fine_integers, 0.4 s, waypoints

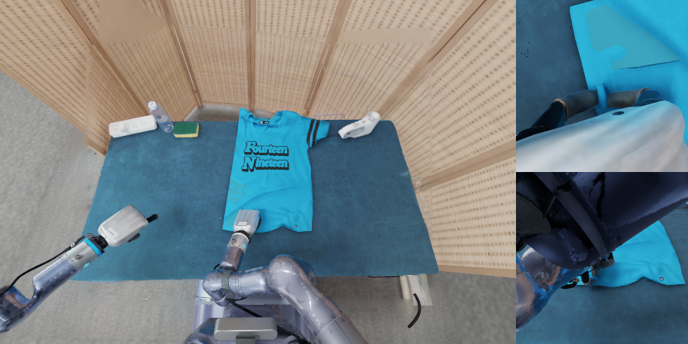R 319 25 19, -14 4 -99, 95 -26 -15, 7, tips 15 97 116, 1 107 146, -5 80 82, -21 79 76, -36 78 70. L 301 358 158, 5 -3 -100, 78 -62 6, 54, tips -9 83 135, 3 132 153, 12 75 84, 26 81 77, 40 82 66. Camera 227 -18 859, 37 0 -93, 2 -100 1
31893,2468,1910,-24033,-18258,1298,695,1474,9720,11557,136,10696,14594,-545,7979,8222,-2133,7851,7607,-3594,7835,7032,30103,35757,15784,27812,13467,478,5442,-907,8336,13470,297,13230,15330,1187,7468,8385,2581,8124,7674,4042,8229,6618

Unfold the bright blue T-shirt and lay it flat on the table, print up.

31559,3835,1723,-24189,-17837,1507,0,1473,9716,11566,137,10711,14601,-542,7980,8215,-2132,7851,7607,-3593,7835,7030,30091,35769,15771,27813,13463,479,6024,-910,8372,13440,310,13162,15321,1187,7468,8385,2582,8124,7677,4042,8229,6619
